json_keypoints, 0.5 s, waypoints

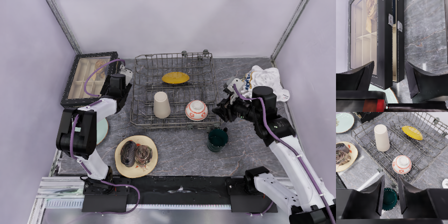R 248 -151 256, 61 70 -39, 75 -66 -1, 28. L 440 323 105, 78 35 -52, -2 -82 -58, 69. Camera -171 9 950, 50 4 -87, 1 -100 -4
{"right": {"points": [175.1, -234.5, 302.7, 229.8, -135.2, 256.6, 265.6, -166.6, 256.1]}, "left": {"points": [346.5, 281.5, 167.5, 439.3, 286.6, 79.5, 441.1, 359.6, 131.1]}}

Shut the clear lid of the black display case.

{"right": {"points": [174.3, -233.8, 302.9, 229.6, -134.8, 256.6, 265.8, -166.9, 256.6]}, "left": {"points": [343.6, 290.3, 162.3, 437.6, 290.5, 77.0, 426.8, 367.5, 105.6]}}
